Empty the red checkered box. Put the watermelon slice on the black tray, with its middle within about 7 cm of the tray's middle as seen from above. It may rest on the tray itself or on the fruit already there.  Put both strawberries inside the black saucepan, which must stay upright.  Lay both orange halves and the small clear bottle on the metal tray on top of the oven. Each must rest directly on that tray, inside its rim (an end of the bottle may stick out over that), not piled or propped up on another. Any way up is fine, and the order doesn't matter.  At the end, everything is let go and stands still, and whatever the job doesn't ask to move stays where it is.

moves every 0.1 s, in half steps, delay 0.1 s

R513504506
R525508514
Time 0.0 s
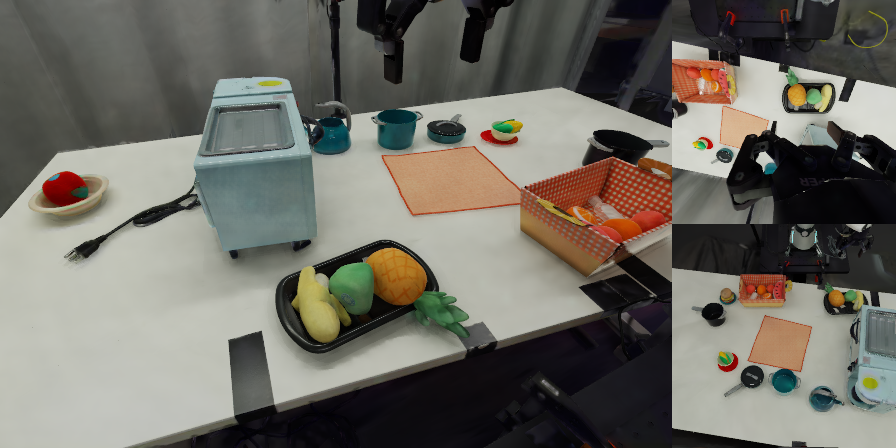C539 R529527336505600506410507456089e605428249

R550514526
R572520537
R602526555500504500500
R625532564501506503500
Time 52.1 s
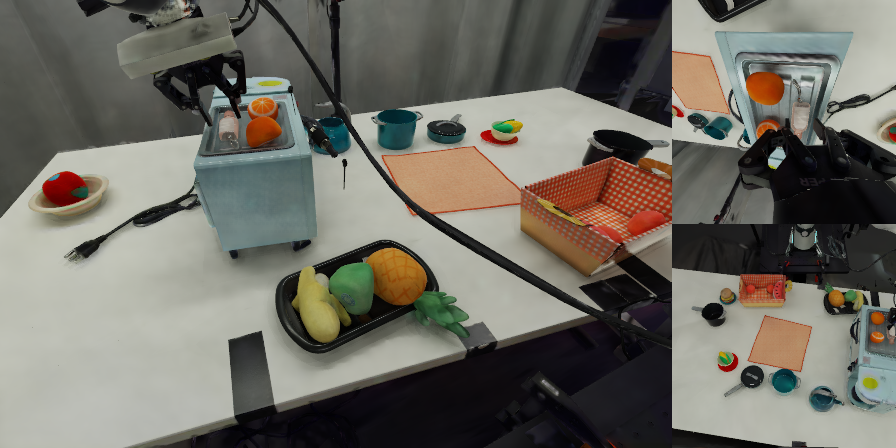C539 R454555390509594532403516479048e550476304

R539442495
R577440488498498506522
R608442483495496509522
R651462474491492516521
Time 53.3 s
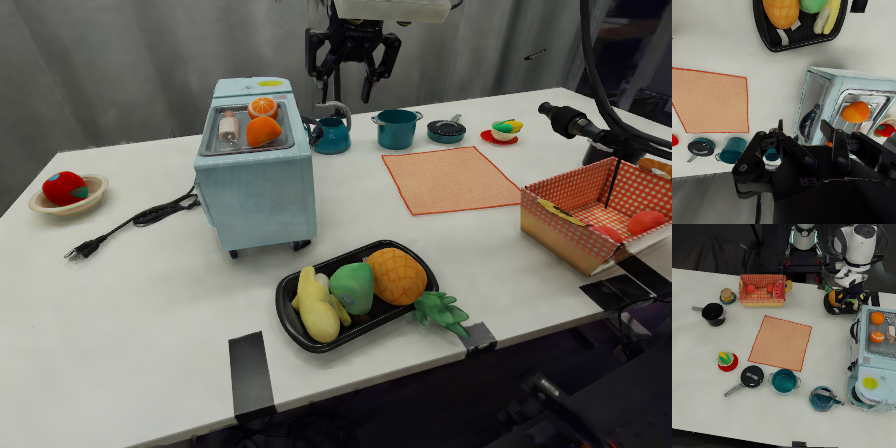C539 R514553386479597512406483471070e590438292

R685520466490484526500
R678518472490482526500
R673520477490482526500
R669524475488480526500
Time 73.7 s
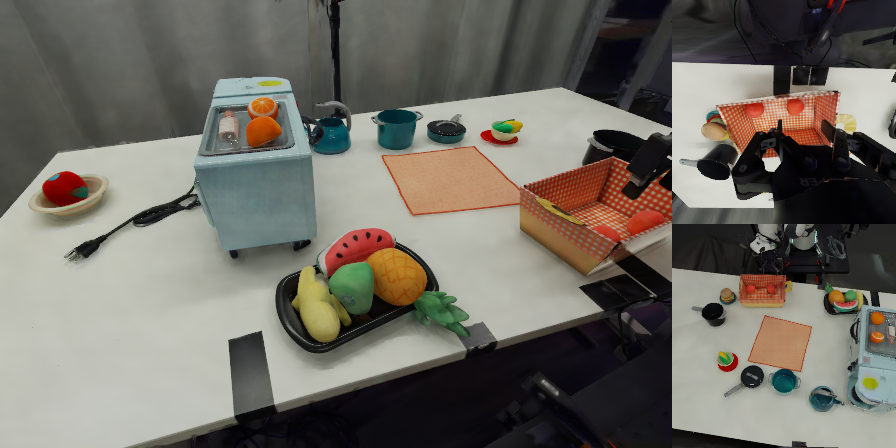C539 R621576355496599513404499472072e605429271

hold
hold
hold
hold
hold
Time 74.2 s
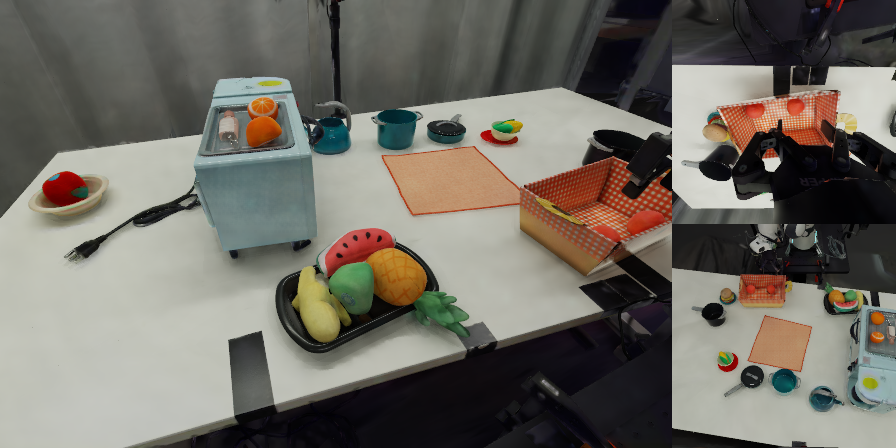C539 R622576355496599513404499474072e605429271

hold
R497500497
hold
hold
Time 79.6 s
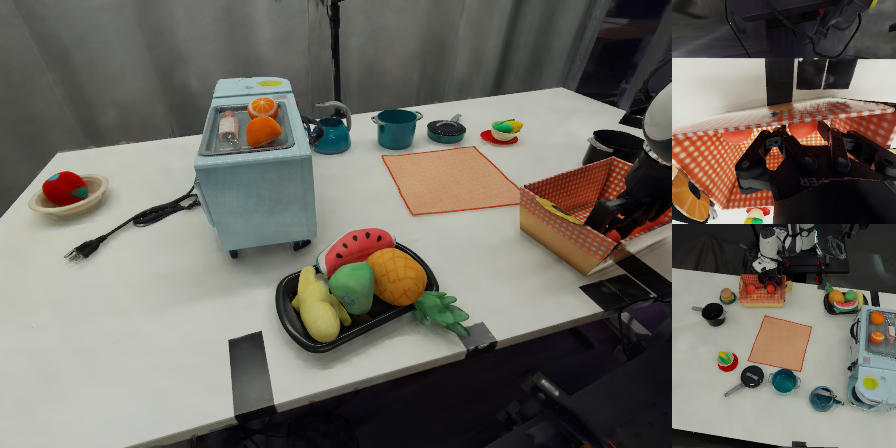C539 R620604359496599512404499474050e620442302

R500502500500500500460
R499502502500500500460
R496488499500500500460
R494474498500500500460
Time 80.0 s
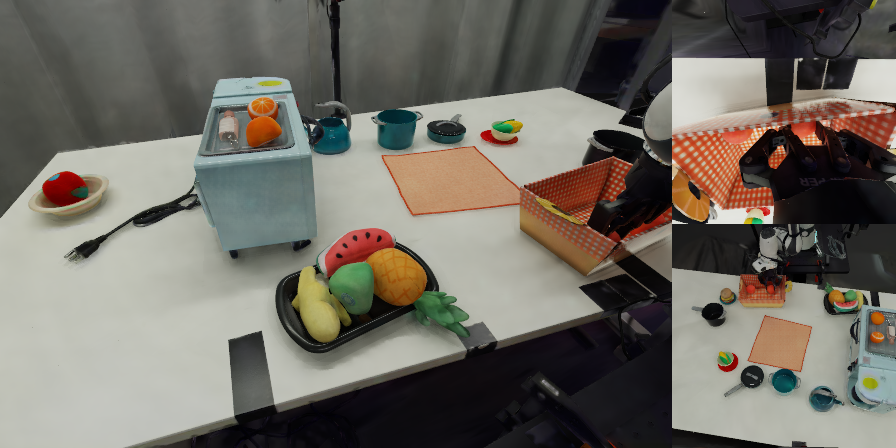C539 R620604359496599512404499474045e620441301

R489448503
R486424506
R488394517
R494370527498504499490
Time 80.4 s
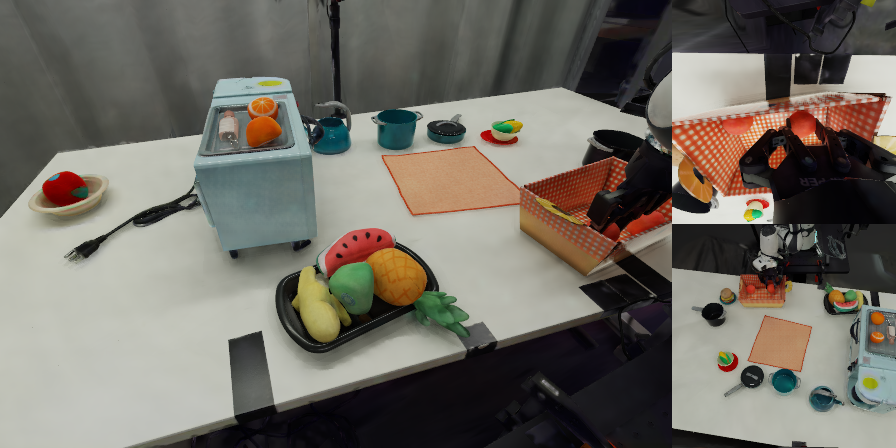C539 R618597361495599513404499473045e618438295

R509362545498518499490
R521362561498530499490
R540378586500546500490
R555396607501560503490
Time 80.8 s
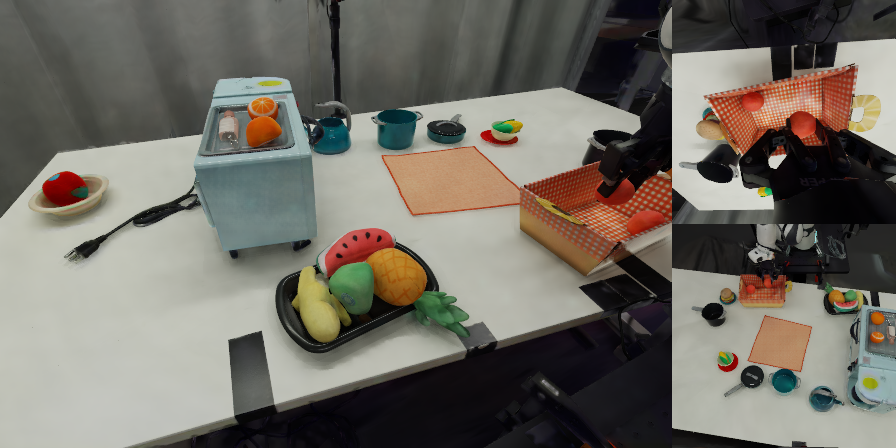C539 R621578369499599515401501486045e613432283

R573426628501570504490
R594452642501576504490
R607482653499580504490
R613508661498582506490
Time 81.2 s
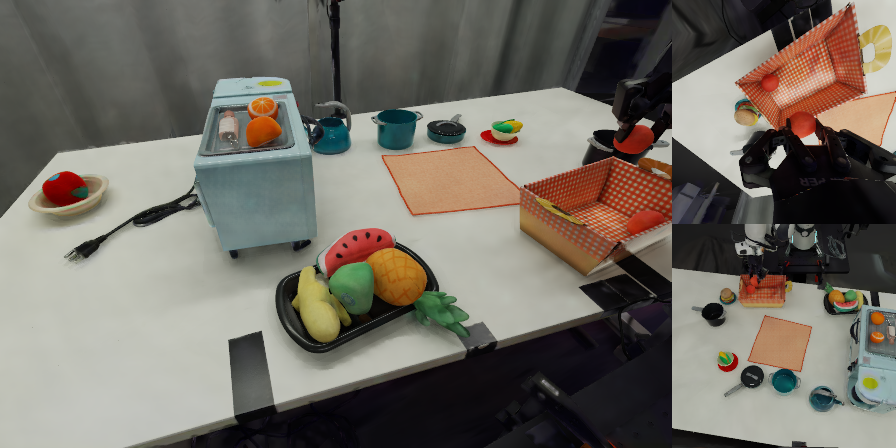C539 R634564386506598518403502522045e615432283

R612530665498582506490
R611546669498580506490
R609556668499580504490
R609560666497580503490
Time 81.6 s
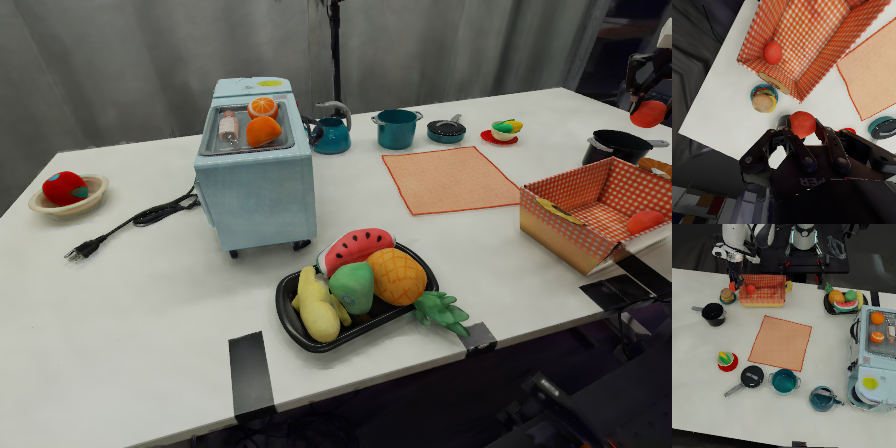C539 R653565407512598517420499560045e623440297

R599564653496570501490
R591564639496558501490
R572566619496540501490
R558566604496526501490
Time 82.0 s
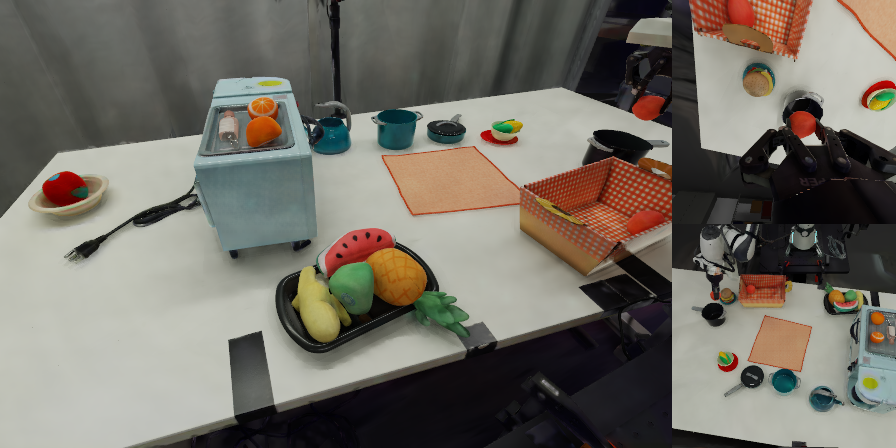C539 R668570424517598513444498583045e628453312

R536564578494516500490
R521562561494508500490
R501550536495504503490
R490540518495502503490
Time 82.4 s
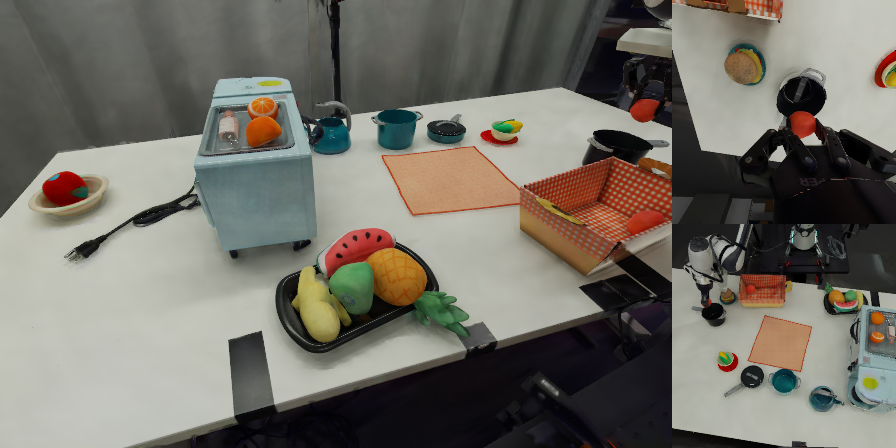C539 R674575433518598512449499586045e631462320

R487530508495502503490
R486524506495500503490
R486522506
R486522504495500503490
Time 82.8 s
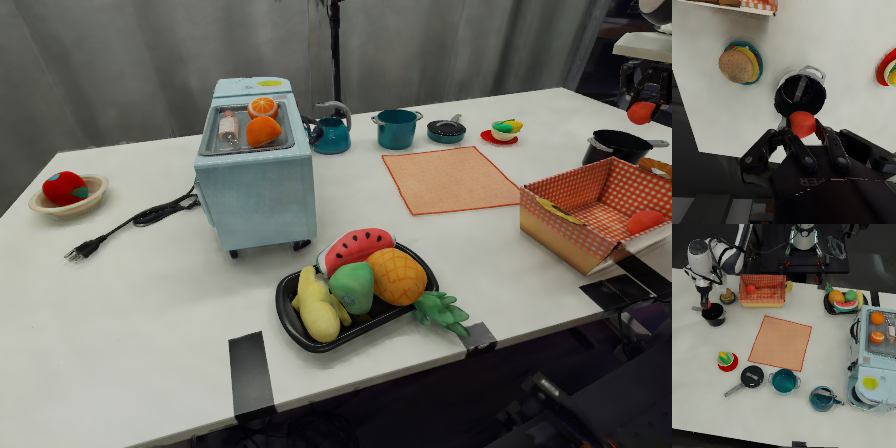C539 R674576433518598512449499586045e631464321

R486524504495500503490
R486524504495500503490
R486522504
R490518505
R494510505
R499502504
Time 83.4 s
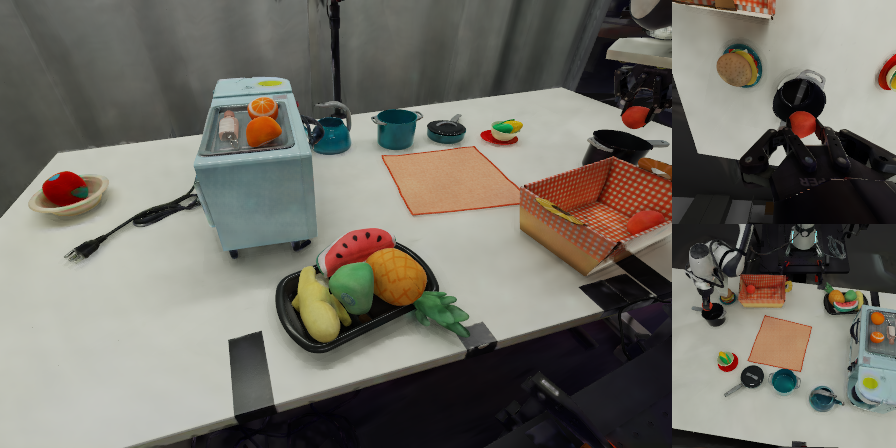C539 R672579434518598510449500586044e631466322

hold
R501496498
hold
R499500496
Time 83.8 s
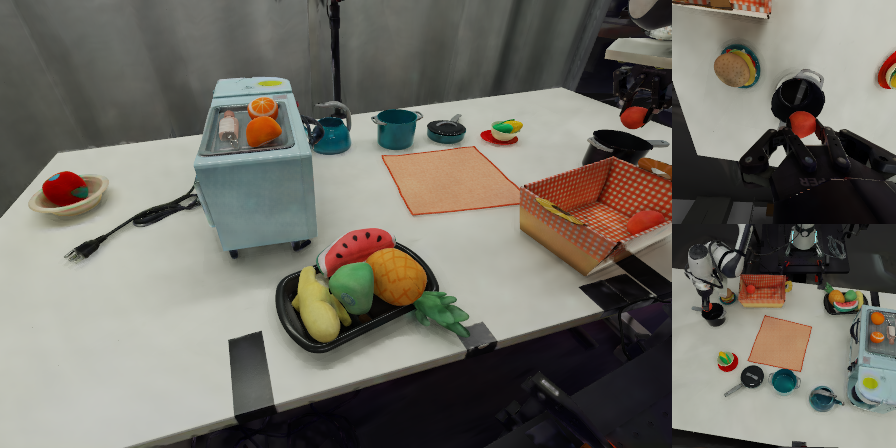C539 R673579434517598510450500587044e631467323

R499500496
R499500496
R499500496
R499500496
R499500496
R499500496
R499500496
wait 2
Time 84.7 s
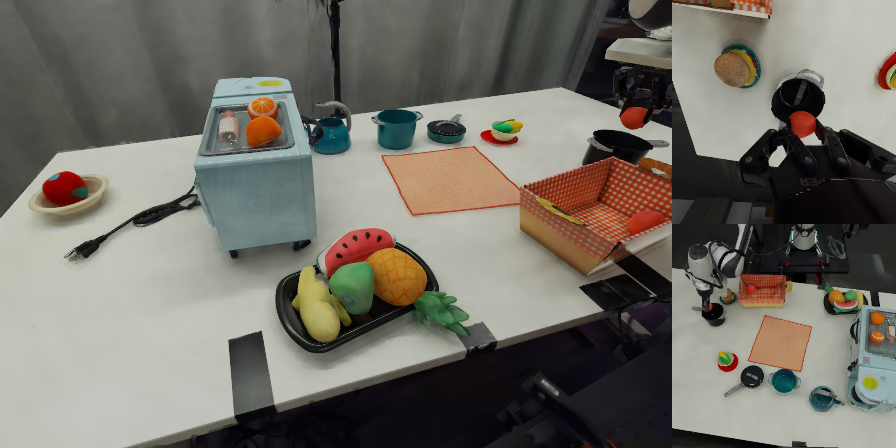C539 R673579434517598510449500586044e631467323

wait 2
R500496500
R499508502
R501520504
R502542507500498500490
R505562510
R508576515503496499490
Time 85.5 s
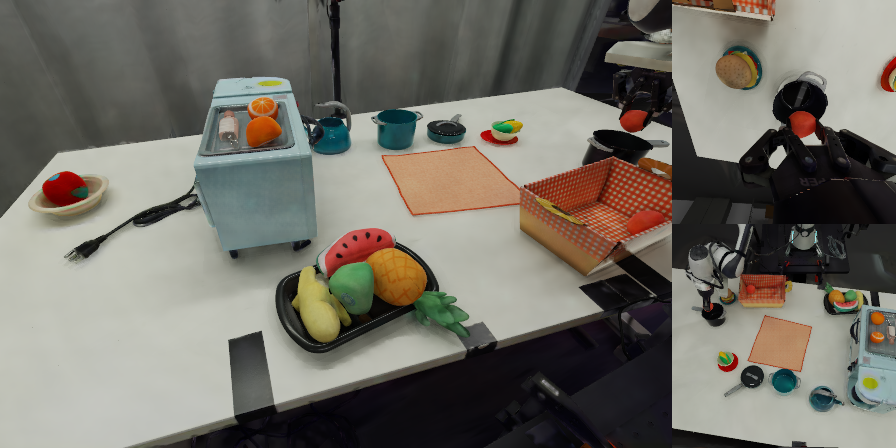C539 R672582433517598508449501586044e631468324

R510582520504496499490
R511576524505496497490
R513568527505496497490
R513556531505498497490
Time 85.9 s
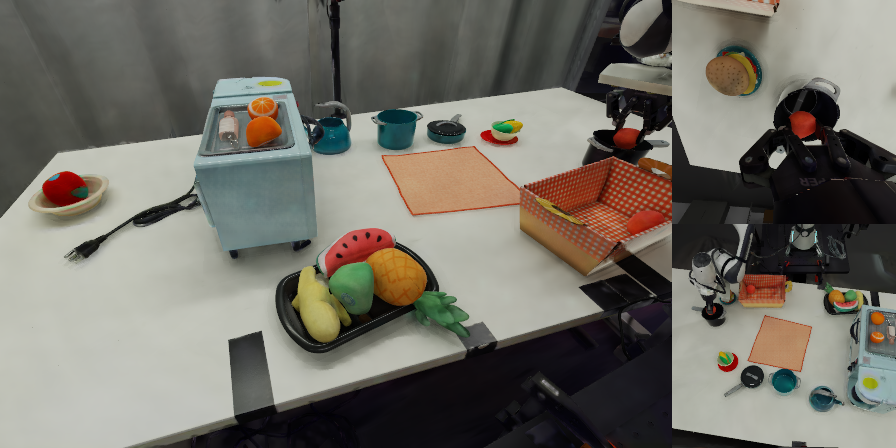C539 R673593431516598508448502585044e632472326

R513548531505498497490
R513540533505498497490
R511536531507498498490
R509526530507498498490
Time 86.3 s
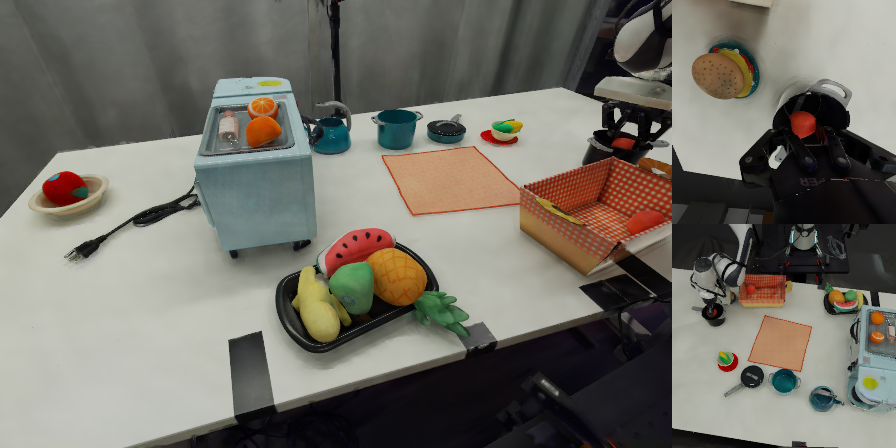C539 R673598432516598508448502585044e633476327

R508520528505500497490
R509514526505500497516
R509510526505500497516
R507510525505500497516
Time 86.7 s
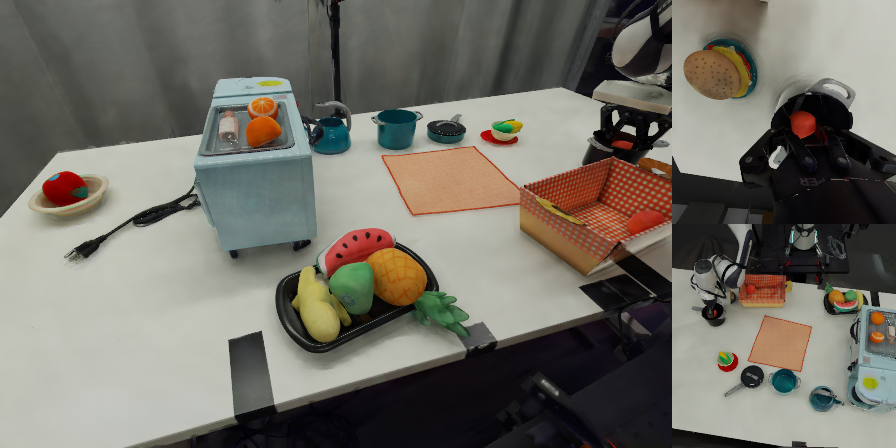C539 R674599433516598508448501585049e633477328

R507510523505500497511
R500498515
R492484504
R482456490499496497500
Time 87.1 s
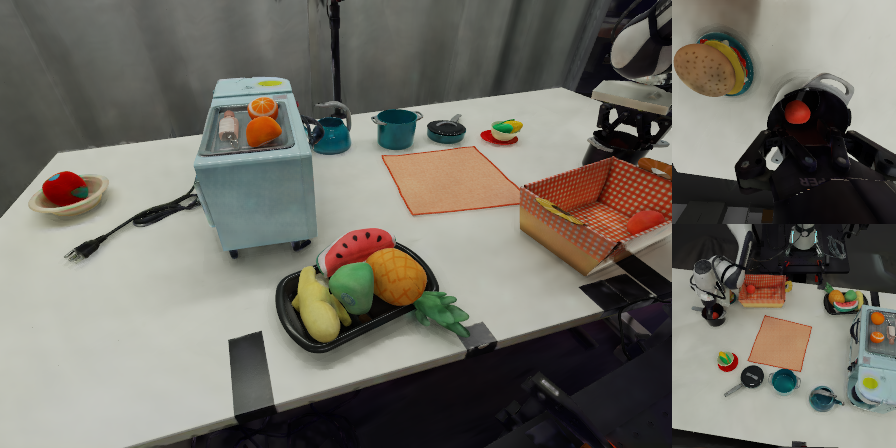C539 R674599435516598510447500585060e633478328

R473432479497494497500
R457402457488480492505
R444382430478468489505
R426378389469456484500
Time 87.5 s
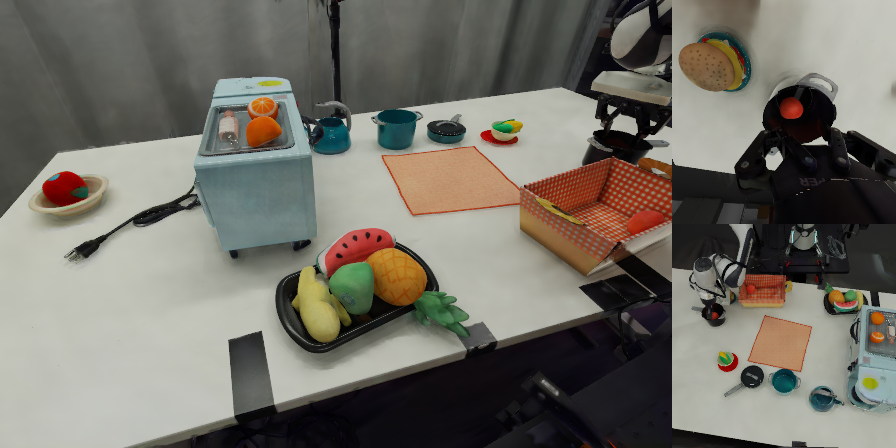C539 R670591436517598511442501581065e630472326

R414378358465448479500
R404400325462442474500
R401420301461440469500
R399448286465438466500
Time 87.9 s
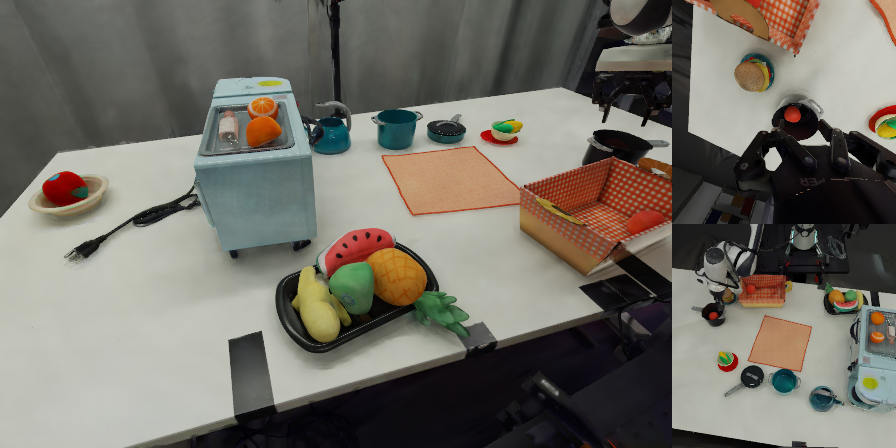C539 R658577422526597502423519561065e622457317

R404466279468438463500
R408482278472438462500
R412488286478440462500
R423494310488454471500
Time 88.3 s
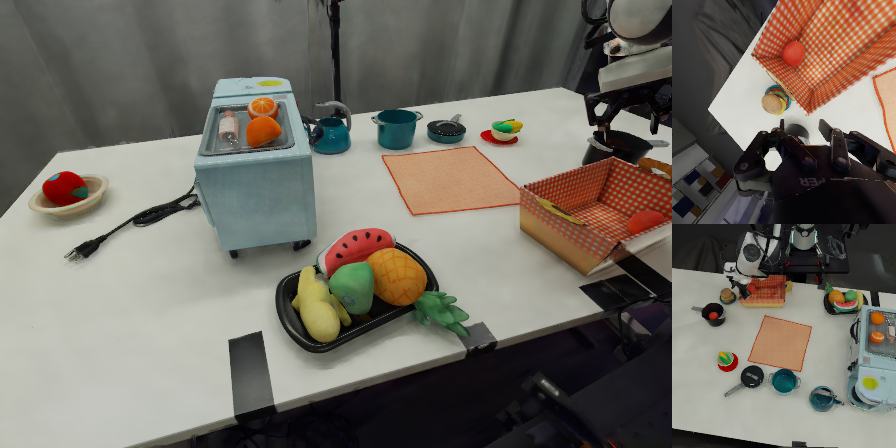C539 R643576396544590497414542529065e613443305

R433496332496468480500
R453500364501482490500
R468502389506490495500
R486504424507496498500
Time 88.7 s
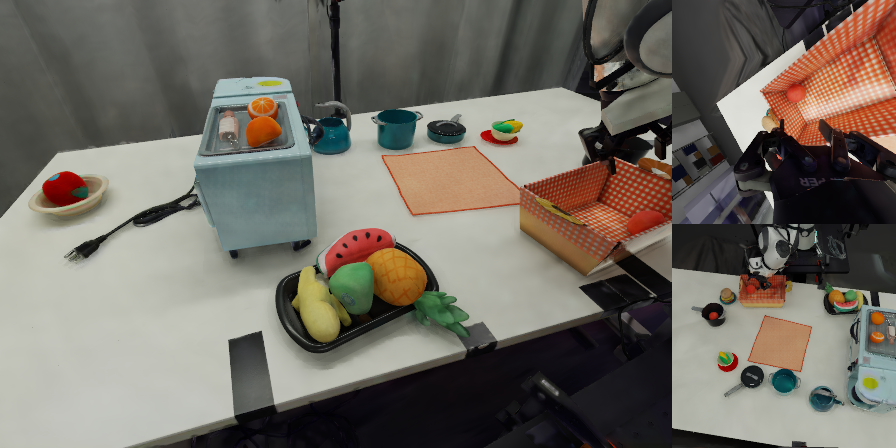C539 R634579376550587499415550515065e609437296

R499506449507498498500
R504500468507498498500
R503494478507498498500
R501490484507498498500
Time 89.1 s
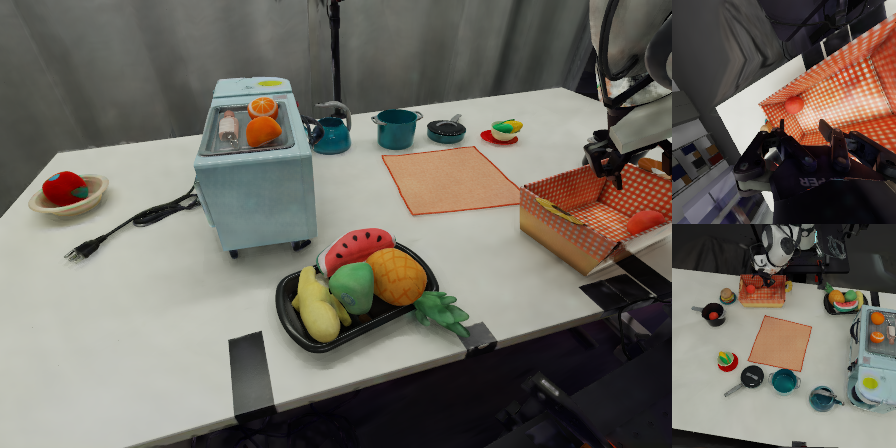C539 R634581371550587500414549515065e609436293

R500488487508500496500
R500488487508500496500
R498488487507498498500
R498488487505498497500
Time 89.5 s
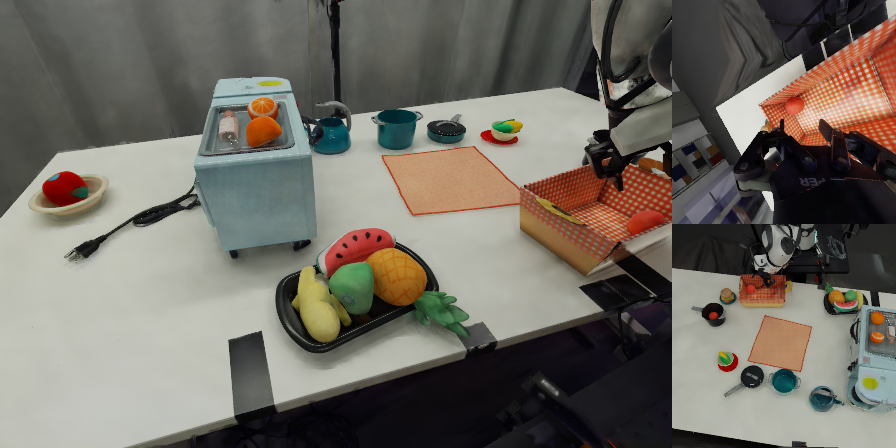C539 R634581371550586501415550516065e609436293

R498488487
R499488491
R499490496
R501494498
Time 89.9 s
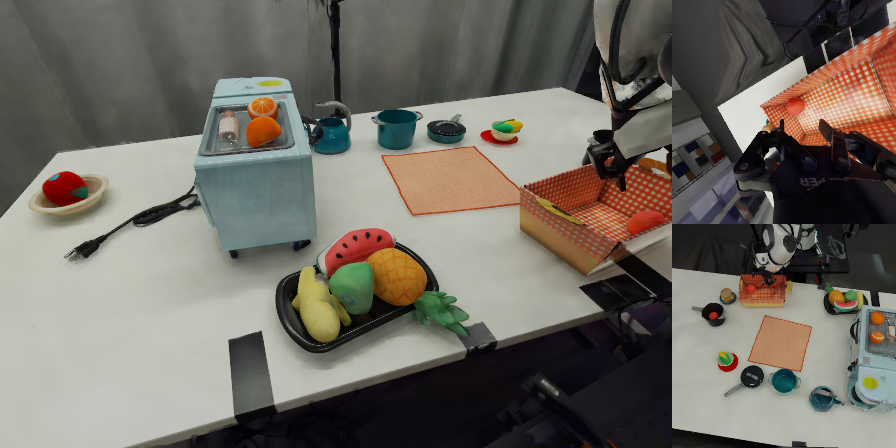C539 R634580369551586502415550516065e608435291

hold
hold
R501504503
R499504502
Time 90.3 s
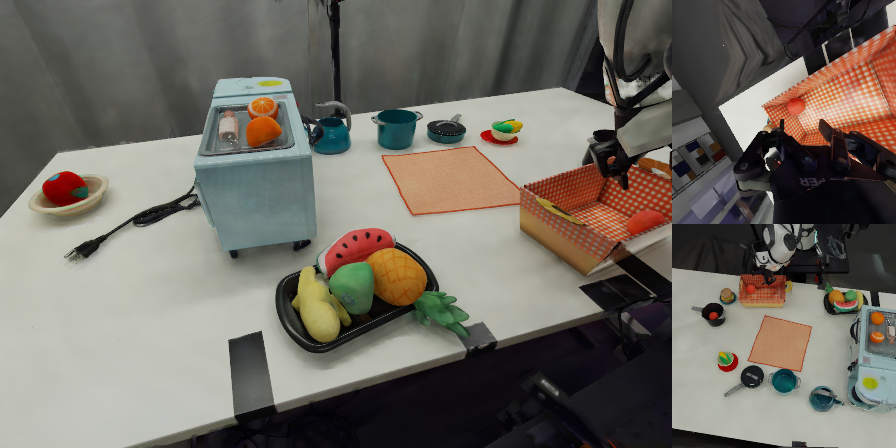C539 R634579369551586503415550516065e608434290

R499504504
R499504504
R499504504
R499504502
R499504502
R499504502
R499504502
R501504503
R501504504
R501502504
R501500504
R501500504
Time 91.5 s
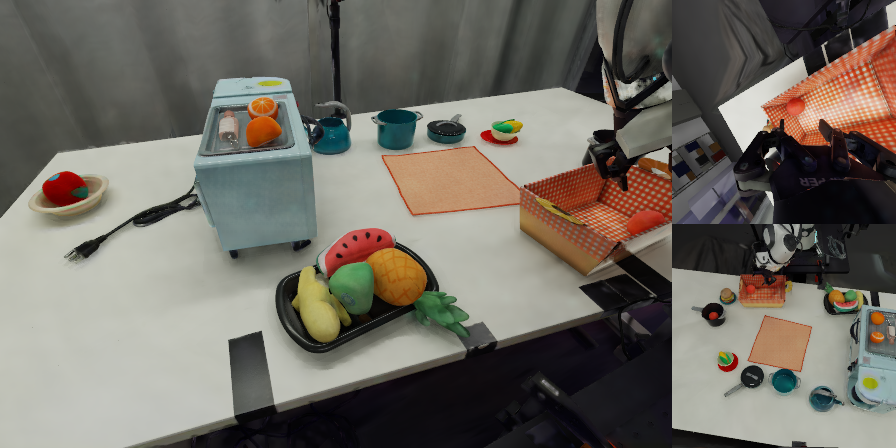C539 R634580369551586503415550516065e608434290

hold
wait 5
R508510500
R516522503
R528542505500496500500
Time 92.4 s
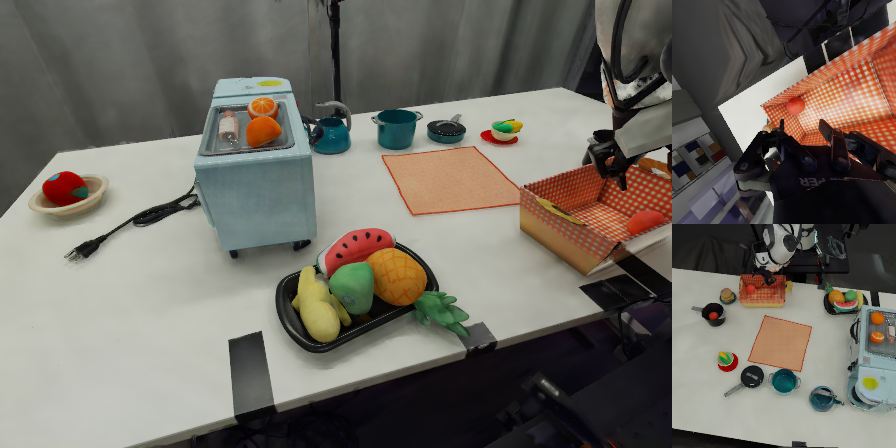C539 R634580369551586502415550516065e609435292

R540560506500494500500
R544574505500494500500
R546580506499496502500
R542576507
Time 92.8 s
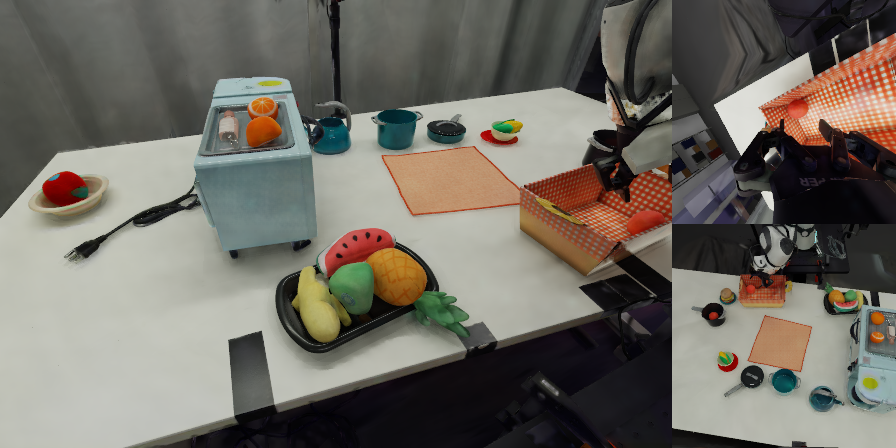C539 R640588369551586504414550511065e610439298

R539568510
R532558510
R528550511
R522542509
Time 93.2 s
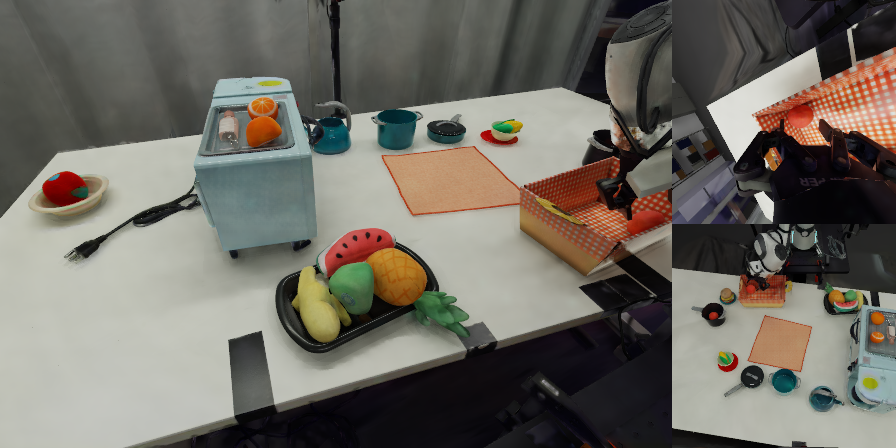C539 R645598369551586503414550510065e612444306

R520536508
R517528507
R513524506
R508516500
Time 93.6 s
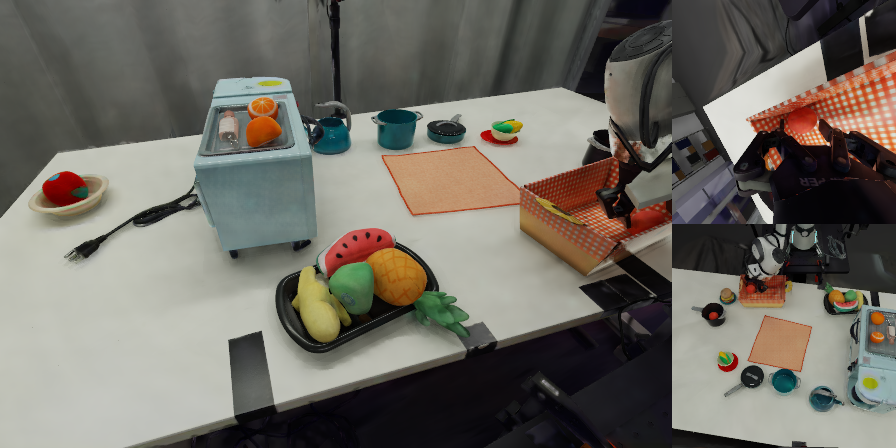C539 R647602370551586503414550510065e613447310

R504510495
R502504494
hold
hold
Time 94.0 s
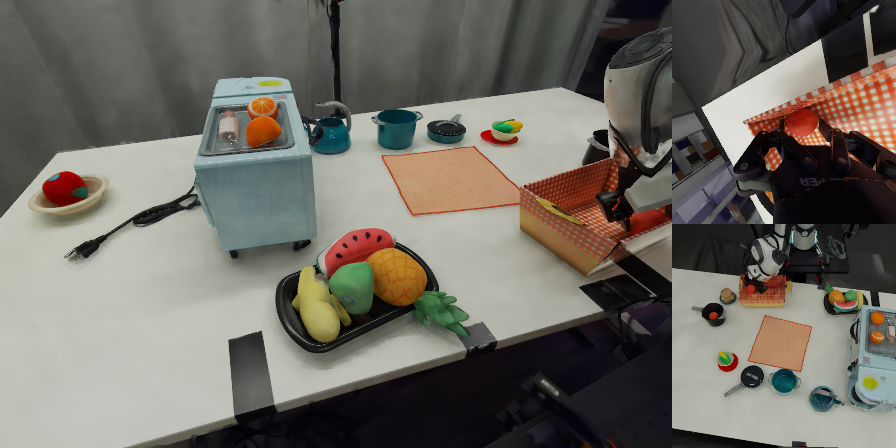C539 R648603370551586503414550510065e613448311

hold
hold
hold
R501500496
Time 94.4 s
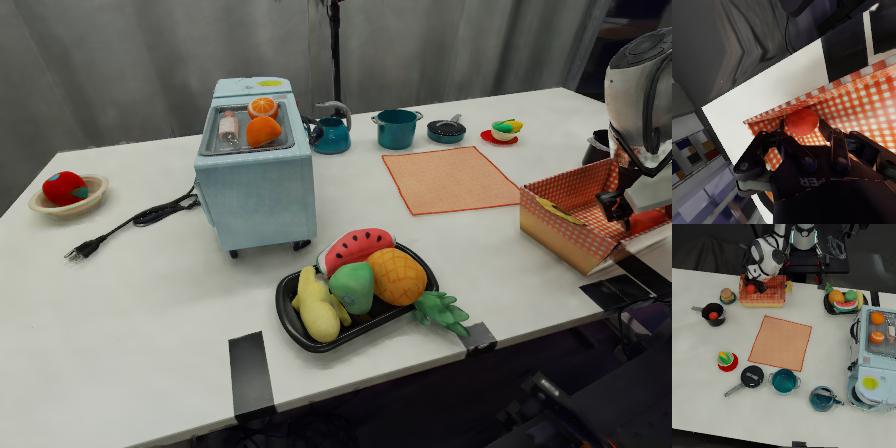C539 R648603370551586504414550511065e613448311

R499500496
R497500495
R497498497
R497498497
